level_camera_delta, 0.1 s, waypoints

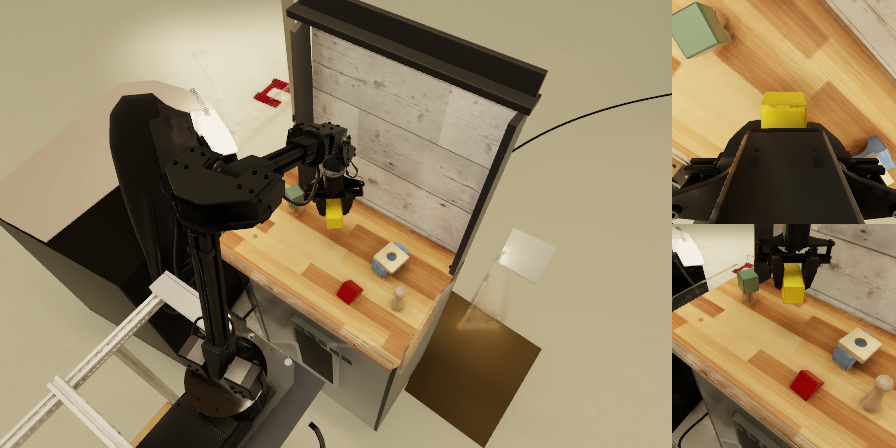R -8 628 474, -1 100 -3, 99 1 11, 28. Camera 717, -1 82 57, 100 1 0

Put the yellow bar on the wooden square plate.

R519496488502505500472
